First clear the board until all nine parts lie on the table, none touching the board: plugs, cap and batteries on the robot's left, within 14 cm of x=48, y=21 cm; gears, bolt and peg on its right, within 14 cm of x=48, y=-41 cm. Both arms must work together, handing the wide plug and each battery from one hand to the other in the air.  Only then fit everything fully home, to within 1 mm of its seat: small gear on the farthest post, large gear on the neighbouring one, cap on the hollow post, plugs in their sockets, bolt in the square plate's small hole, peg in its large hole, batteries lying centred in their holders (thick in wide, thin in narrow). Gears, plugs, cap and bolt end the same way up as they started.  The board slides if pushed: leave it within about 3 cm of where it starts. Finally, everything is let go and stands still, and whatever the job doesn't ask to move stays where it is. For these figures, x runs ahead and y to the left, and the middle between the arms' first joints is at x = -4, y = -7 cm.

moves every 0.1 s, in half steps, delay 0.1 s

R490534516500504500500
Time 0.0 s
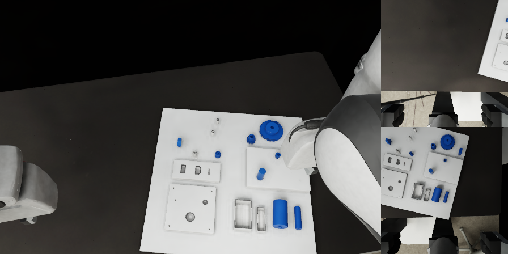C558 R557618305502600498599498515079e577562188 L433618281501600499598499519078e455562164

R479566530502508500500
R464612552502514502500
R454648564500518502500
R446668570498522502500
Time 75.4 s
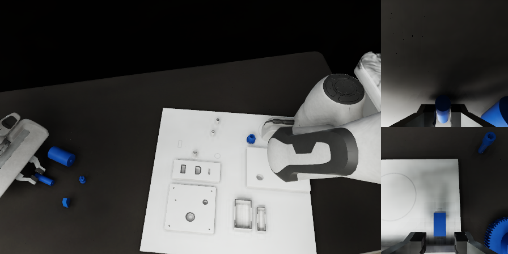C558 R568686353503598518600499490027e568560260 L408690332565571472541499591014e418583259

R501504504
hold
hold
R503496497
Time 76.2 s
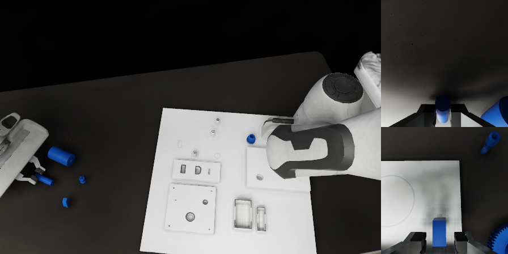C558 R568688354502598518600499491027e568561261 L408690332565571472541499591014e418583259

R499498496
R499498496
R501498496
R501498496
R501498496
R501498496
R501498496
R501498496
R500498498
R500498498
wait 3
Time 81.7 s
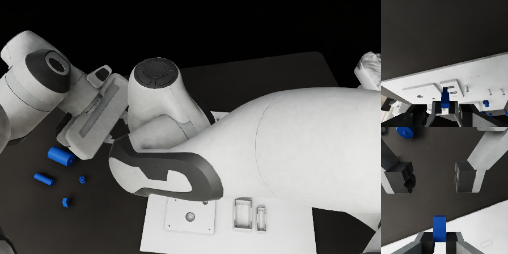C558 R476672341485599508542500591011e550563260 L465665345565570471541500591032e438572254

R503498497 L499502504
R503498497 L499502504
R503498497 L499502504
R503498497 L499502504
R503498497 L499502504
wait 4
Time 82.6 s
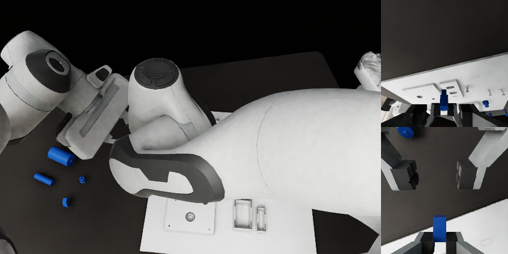C558 R476671341485599508542499591011e550563260 L465665345565570471541500591032e438572254

hold
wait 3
L514512493
L527526487
L534534483
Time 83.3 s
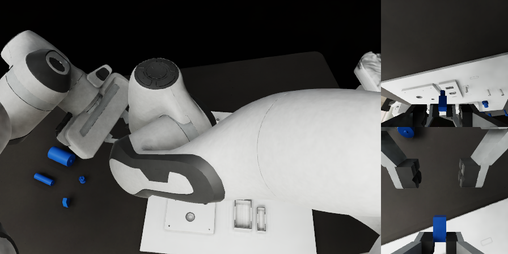C558 R476671341485599508542499591011e550563260 L465665345565570471541500591032e438572255

L539540480
L535536479
L527528481
L515518485
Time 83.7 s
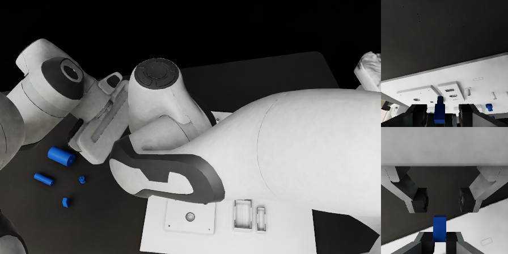C558 R476671341485599508542499591011e550563260 L470670344565570470541501591032e439573256

L509510488
L504504491
L504504491
L504504491
L504504491
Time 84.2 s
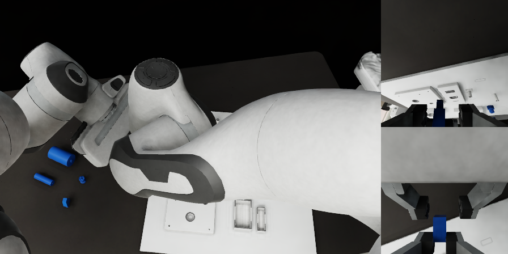C558 R476671341485599508542499591011e550563260 L471671344565570470541501591032e440573256

L502502490
L502498490
L500494492
L499492494
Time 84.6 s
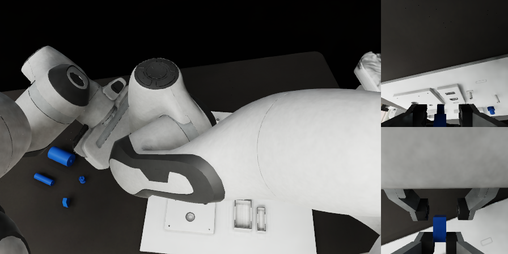C558 R476671341485599508542499591011e550563260 L471673343565570471541500591032e440573256

L499494496
L500496498
hold
hold
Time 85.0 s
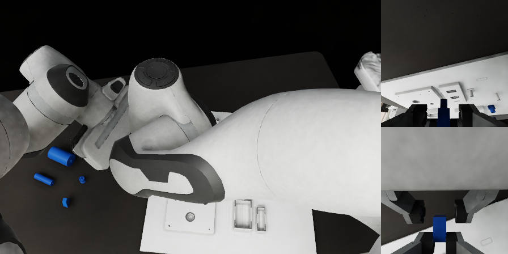C558 R476671341485599508542499591011e550563260 L471671342565570471541500591032e440572255

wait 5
L499502504
L499502504
hold
hold
hold
hold
L499502504500502500468
L499502504500502500468
L499502504500502500484
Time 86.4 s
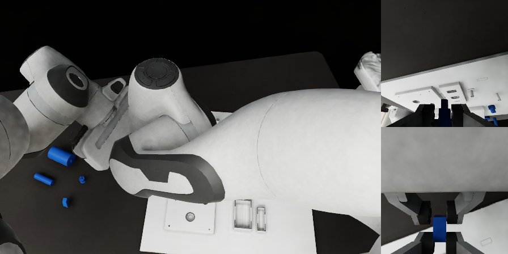C558 R476671341485599508542499591011e550563260 L471672342565570471541500591014e440572255

L500500502500502500490
L500500502500502500490
L500500502500502500490
hold
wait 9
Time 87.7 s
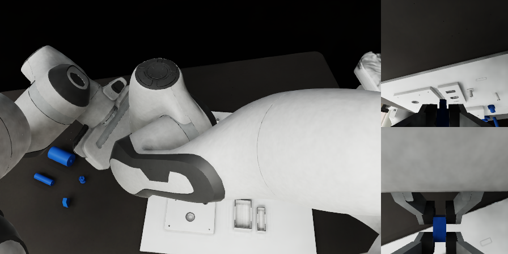C558 R476671341485598508542499591011e550563260 L472672342565570471542499591011e440572255

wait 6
R498500500500500500518
R500500500500500500518
R500500500500500500518
hold
hold
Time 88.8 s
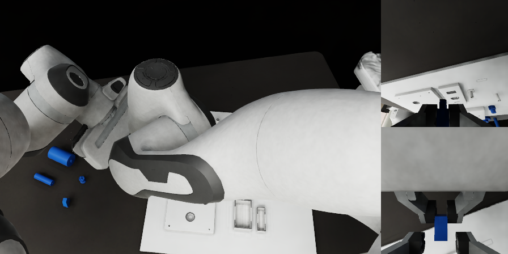C558 R476671341484598508542499591030e550563260 L471672342565570471542500591011e440572255

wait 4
R506480501 L480498506
R509460498 L459498512
R528460504498510498500 L423502496
R546464504497520497500 L396504478
R576482510495536495500 L370508456
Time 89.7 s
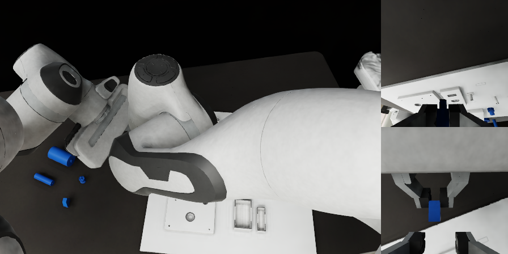C558 R477668342485598509544499590029e551562259 L465672343564571471541500591011e438573255

R599498515493550492500 L355508440
R619510515493558492500 L350508427500500498490
R627514517491564492500 L350506419
R630514515492566490500 L356500416
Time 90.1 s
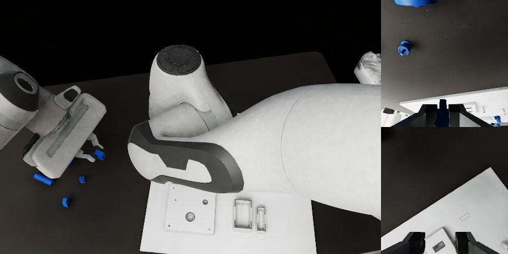C558 R489669347489599509564500577029e553561258 L443674337564571471541501591011e432573254

R630514515492566490500 L361496415
R628512515492566490500 L372496421
R626512515491566492500 L381498426
R626512515491566492500 L398510433500500498490
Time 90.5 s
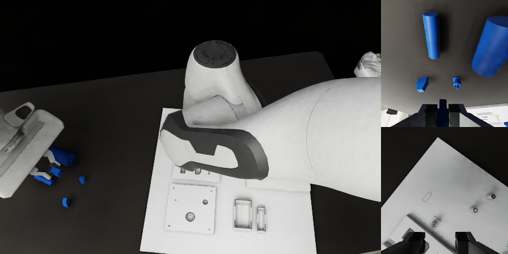C558 R508672352494600508587501550029e557560258 L420676327564571471540501592011e426572251

R624512514491566494500 L411522440
R616512512491562494500 L436540454
R608512513491558496500 L458558467
R590512509491550496500 L480564479
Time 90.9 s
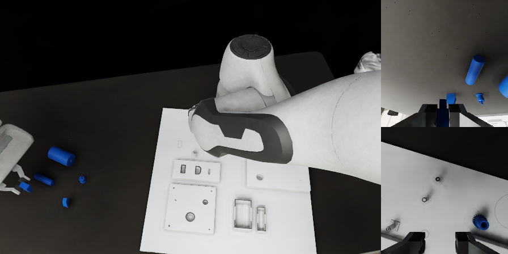C558 R526674356498600505598501518029e560561259 L406679320565571472539501592011e422573250

R574512508492544498500 L494566491
R554512505492534498500 L498556498
R540512504494528499500 L498544500
R522508501494518501500 L499528504
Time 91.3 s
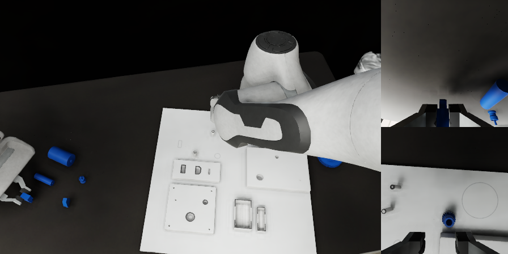C558 R538676358500600503600500497029e562561260 L404687317566569470539502592011e419576253

R510504500496510501500 L499514504
R502502498496504501500 L499506506
L499504506
L499504506
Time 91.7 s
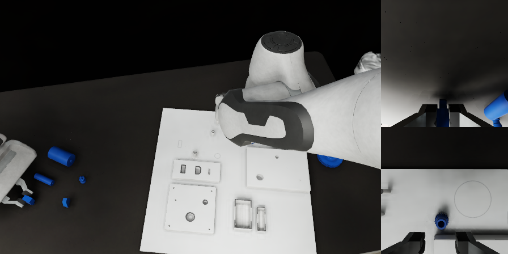C558 R540676358501600502600500492029e562561261 L404690317566569470540502592011e419577253

L499504506
L501504504
L502502502
hold
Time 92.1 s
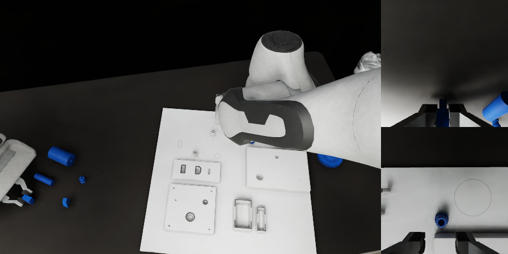C558 R540676358500600501600500491029e562561261 L404690318565570471540501592011e419577253

hold
hold
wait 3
R500506500 L502500498500500498518
R500512500 L502498498500500498518
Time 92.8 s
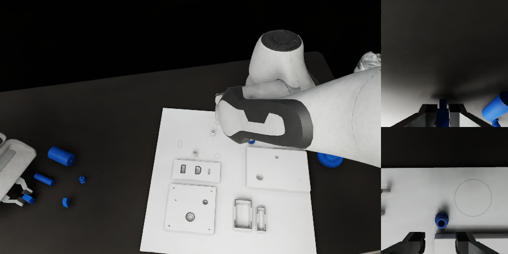C558 R540677358500600500600500491029e562561261 L404690318565570471540500591011e419577254

R500520500 L502498498500500498518
R500524502
R500526502 L500474498
R499526504 L500448498
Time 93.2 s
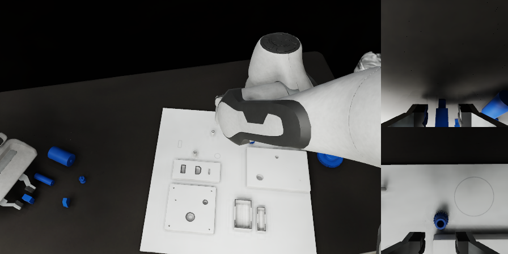C558 R540679357501600499600499491029e562562262 L404690318565570471541500591030e419577253

R498526508 L500442500507498514500
R498526508 L498440498514498530500
R498524508 L501448494522498552500
R498522508506500501500 L503454484524500569500
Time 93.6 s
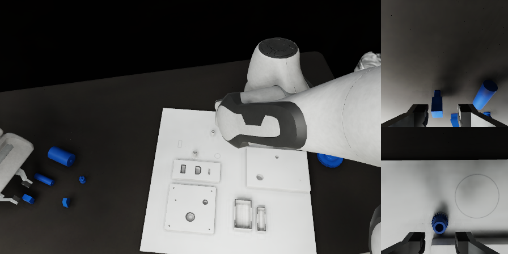C558 R540682357501600498600499491029e561563264 L403686320560576476540497591030e422573250

R498520508506500501500 L509458475527498575500
R498518508506500501500 L513458470528498578500
R496516507506500501500 L513464466526496569500
R496514507506500501500 L512470464524496562500
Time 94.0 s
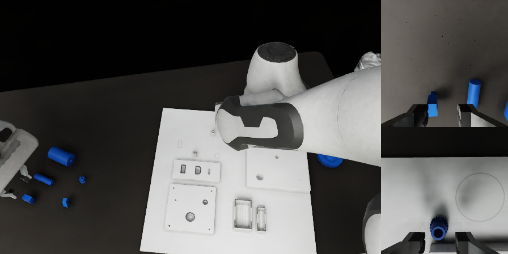C558 R540685357501600498600499491029e561564266 L403682322528595489542498591030e431564240

R496512507506500501500 L509476465519494547500
R496512507506500501500 L506482471514494538500
R496508507508500502500 L501486476509494524500
R496506507508500502500 L498488481505494513500
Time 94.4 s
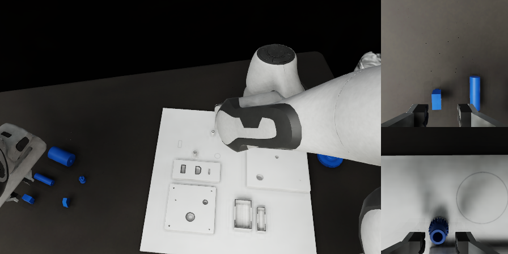C558 R540686357501600497600499491029e561564267 L405680319505600499543499590030e437559232

R496504507506500501500 L495488487502494509500
R497504505506500501500 L492488488501494506500
R497504505506500501500 L492488490499494506500
R497504503 L493490492499496504500
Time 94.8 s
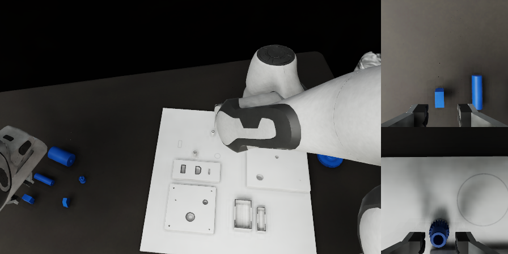C558 R540687358501600499600499491029e561565267 L405680318502600501543499590030e438558230

L497490493
L499494496
R499500496 L501496496
R499498494
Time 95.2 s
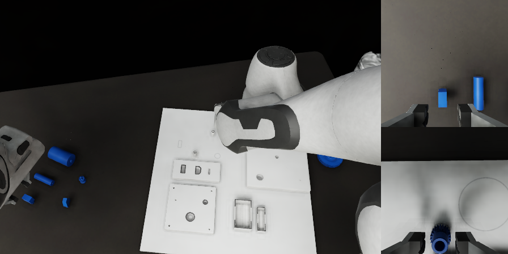C558 R540687359500600500600500491029e561565268 L405679317500600501541499591030e438557229

R501498494
R501498496
R501496496
R500496498
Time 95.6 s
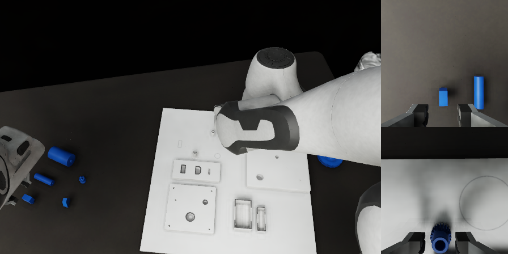C558 R540688358500600500600500491029e560565268 L405679317500600501541499591030e438557228

R500496498
R500496498
R500496498
R500496498
R500496498
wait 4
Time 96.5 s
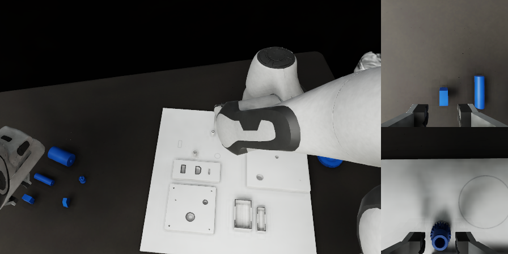C558 R540687358500600501600500491029e561564267 L405679317500600500541499591030e438557228

hold
R500500500500500500470
R500500500500500500470
R500500500500500500486
R500502500500500500486
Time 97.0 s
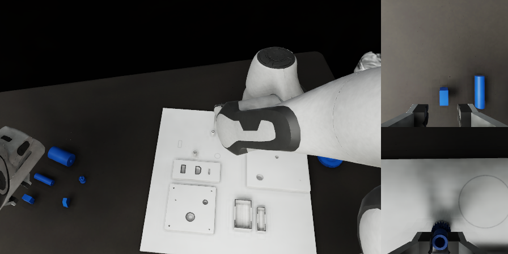C558 R540687358500600501600500491015e561564267 L405679317501600500541499591030e438557228

R500500500500500500486
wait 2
R502480500
R502458500
R522428505
R541404507
R586410516
R623426526
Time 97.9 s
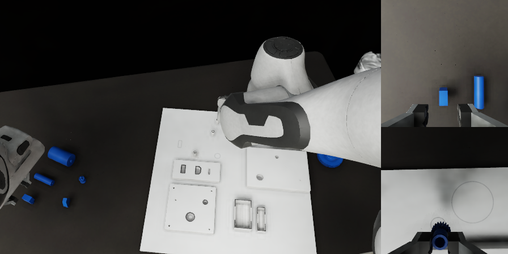C558 R542679359500600503599500489015e562562263 L405679317501600500541499591030e438557228

R652456534496496501490
R663482539494494501490
R653502539494494501490
R641512540494494501490
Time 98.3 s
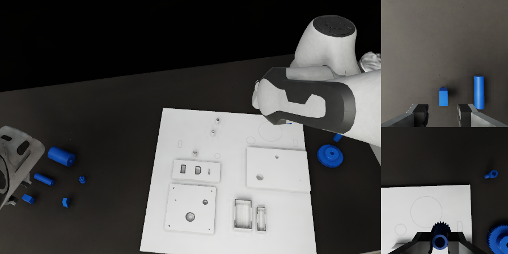C558 R564671363501600504599500488015e567560260 L405679317501600500541500591030e438557229

R616534541494494501490
R598552539492494500490
R568570535494494501490
R544582532494494501490
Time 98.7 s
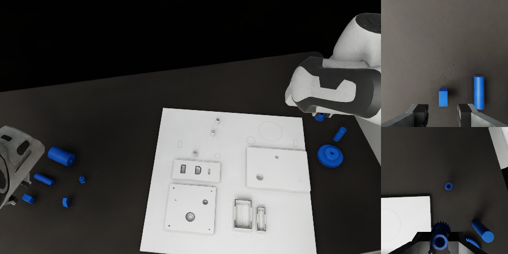C558 R582673366501600502599500488015e571562264 L405679317501600500541500591030e438557229

R525582528498492502490
R513578525498492502490
R509562524500494502490
R508550522
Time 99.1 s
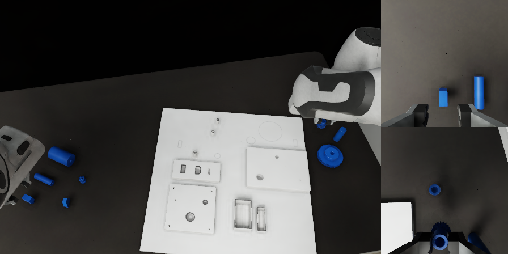C558 R586684367501600500599499488015e572566270 L405679317501600500541500591030e438557229

R508532522
R506520522
R506512520500494500490
R506510520500494502490
